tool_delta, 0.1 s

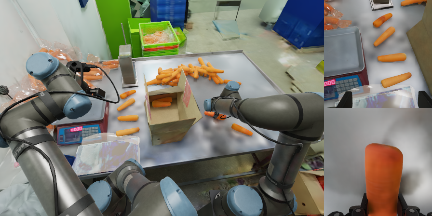R 392 913 692, -6 100 3, -45 0 -89, 39. L -327 505 491, 1 88 48, 100 1 -3, 88. Camera 935, -1 77 64, 100 1 0

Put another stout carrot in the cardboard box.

R498502479500500500461
